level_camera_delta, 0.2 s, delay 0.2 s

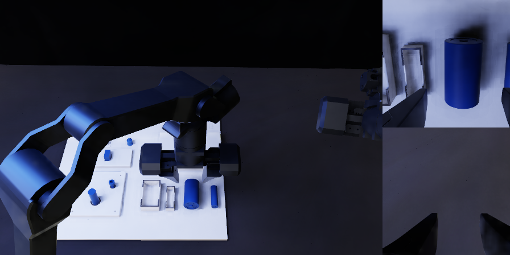R 314 493 441, 13 71 69, 98 0 -18, 27. L -4 623 399, 0 100 3, 100 0 -1, 48. Camera 705, 0 76 65, 100 0 0

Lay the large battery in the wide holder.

R500500500500500500501 L501534498499501500501
